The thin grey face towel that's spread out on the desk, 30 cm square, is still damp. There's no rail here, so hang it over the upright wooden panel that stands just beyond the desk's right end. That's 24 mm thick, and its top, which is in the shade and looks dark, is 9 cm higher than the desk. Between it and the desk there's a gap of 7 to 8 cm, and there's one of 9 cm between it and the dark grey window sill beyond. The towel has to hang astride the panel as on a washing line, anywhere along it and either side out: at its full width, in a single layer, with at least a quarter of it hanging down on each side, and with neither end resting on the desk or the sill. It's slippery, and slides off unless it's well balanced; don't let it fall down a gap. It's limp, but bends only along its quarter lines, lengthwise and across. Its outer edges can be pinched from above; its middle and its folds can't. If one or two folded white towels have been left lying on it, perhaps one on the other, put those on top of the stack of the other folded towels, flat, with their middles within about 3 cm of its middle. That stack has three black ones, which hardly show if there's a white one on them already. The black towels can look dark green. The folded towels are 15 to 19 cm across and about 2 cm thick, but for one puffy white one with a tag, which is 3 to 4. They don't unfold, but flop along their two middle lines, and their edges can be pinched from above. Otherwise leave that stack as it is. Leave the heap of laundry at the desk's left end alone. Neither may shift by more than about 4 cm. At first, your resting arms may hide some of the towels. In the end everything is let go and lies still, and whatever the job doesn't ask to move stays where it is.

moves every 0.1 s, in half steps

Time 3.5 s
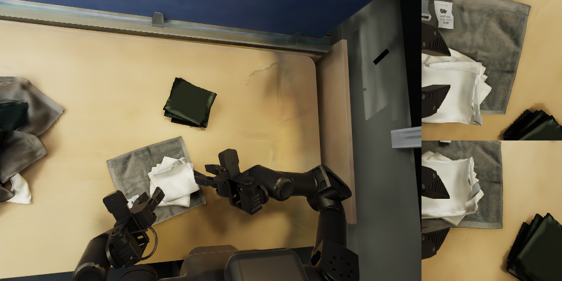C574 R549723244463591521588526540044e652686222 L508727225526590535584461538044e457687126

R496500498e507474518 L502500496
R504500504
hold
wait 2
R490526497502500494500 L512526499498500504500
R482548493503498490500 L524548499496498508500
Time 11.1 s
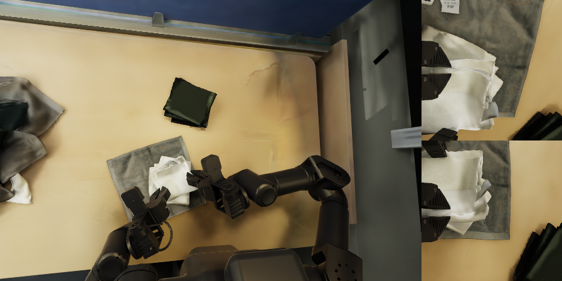C574 R542730240467592521588522542011e646678232 L517734226523592533585465540009e456692132

R501448518e511448525 L501452518e454494543
R507468518 L495470514
R504490508 L495488510
R504500504 L494500504
R504500504 L494500502
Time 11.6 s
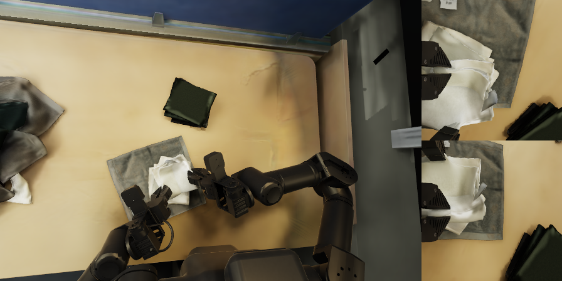C574 R542725242466592522588522542011e647672235 L517729228523591533585464539009e451692137

R504500502 L494500502
R504502502 L494500502
L496500502
L496500502
hold
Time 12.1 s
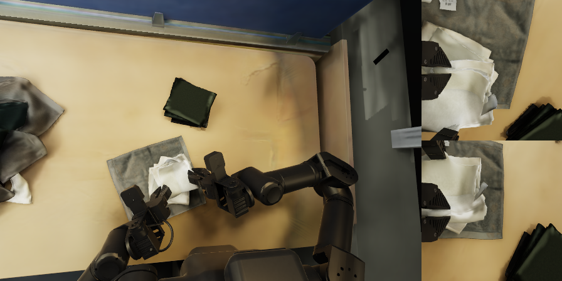C574 R542725243467592522588522542011e647672235 L517729228523591534585464539009e451692137

hold
hold
hold
hold
hold
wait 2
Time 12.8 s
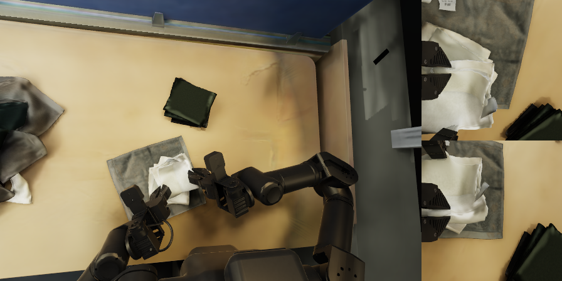C574 R542725243467592522588522542011e647672235 L517729228523591534585464539009e450692140

R507482524498508504491 L504484532500508500492
R513466547498516508491 L507468562500516500492
R516456565500522508491 L507456584504518500492e421484659
R515456561498520508491e522462505 L509456584504518500492e420454653
R515458561498520508491e520458507 L505462582502520502492
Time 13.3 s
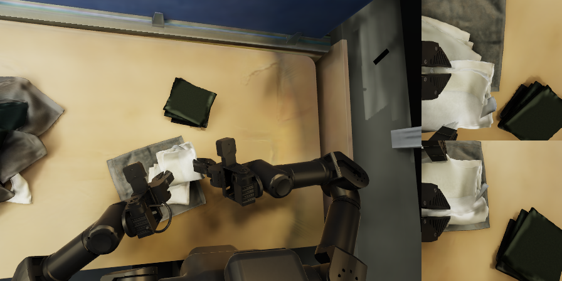C574 R546717254465591524592528528010e651667235 L519721243528591529589464528009e437689167

R518462565500520506491 L507466582502520502492
R514470563500518504491 L509472584502518502492e476450612
R512474563500518504491 L511478582502518502492e486452603
R511482561502520504491 L507486582502518504492
R513488559502520504491 L510492580502518502492
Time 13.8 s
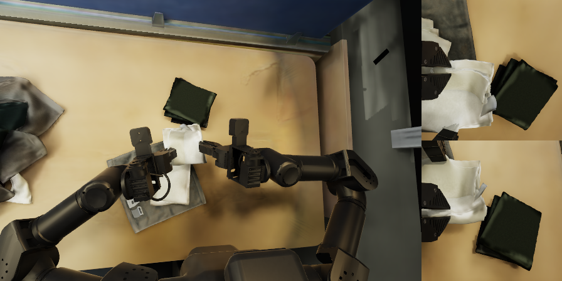C574 R550712269467590530594530513010e653662236 L521715262531592525593465512009e435681193

R513496559500518502491e498478508 L514498579500518500492e527494581
R511500561500518500491e497476510 L514500579500516502492e525482581
R513500561502518500491 L510502580500516504492
R509502558500516500491 L514502577500518502492
R509502558500516500491 L512504579500518502492
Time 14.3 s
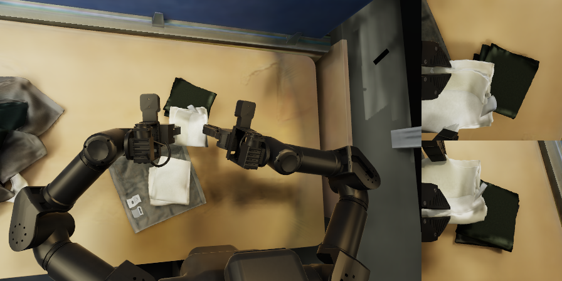C574 R553712284472590535595530497010e652659238 L524716282533592520594467497009e444680212

R507500558500518500491 L512504579500518502492e536462576
R509500558500518502491 L512502579498516502492e536450576
R509500560502518502491 L508502580500516504492
R509500560502518500491 L512502579500518502492
R507500558500516500491e481484515 L510504578498516502492
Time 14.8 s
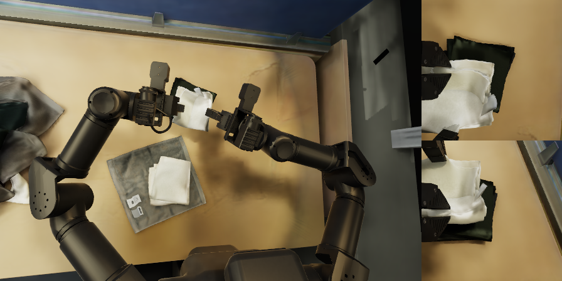C574 R557713298478590539593531482010e648659240 L527717301535593515593468481009e457672230

R507500558500516500491e481482515 L510502580500514502492e576438572
R509500560502518500491 L512500577500516502492e588424571
R502500534500510502491 L501496548500510504492
R499500510 L503492514
R496498498
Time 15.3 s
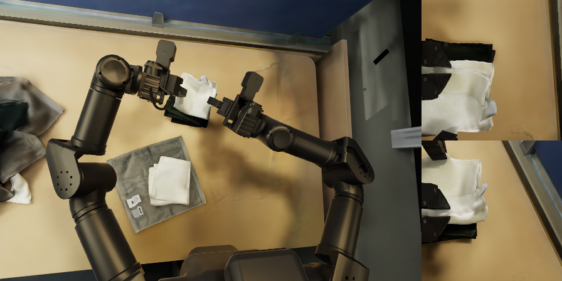C574 R559713307482590541591531473010e645657242 L529717313535593512591469473009e470662242

R496498500
R496498500
R496498498
R496498498
hold
hold
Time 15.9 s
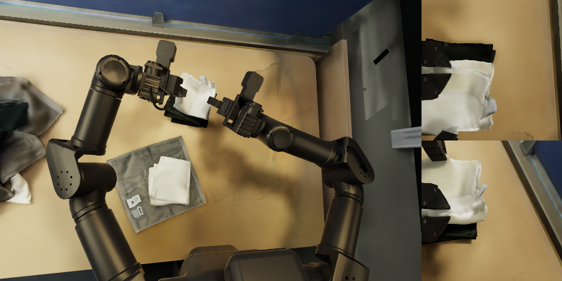C574 R558713307481589541591531473010e645657242 L529717313535593512591469473009e470662242

hold
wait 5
R500524500 L500524500
R500542500 L498542500
R506552498 L502544498
R506540500 L506528500e492498498
